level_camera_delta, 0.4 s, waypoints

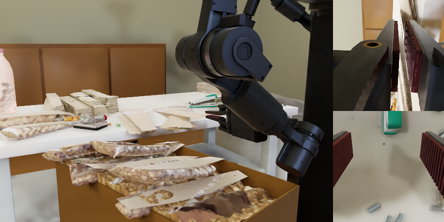R 248 104 1322, -33 94 4, -18 -10 98, 58. L 138 211 968, -45 9 89, 5 100 -8, 6. Camera 257, 0 20 98, 100 0 0

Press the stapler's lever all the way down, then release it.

R497499499500500500502 L501512501489500495503
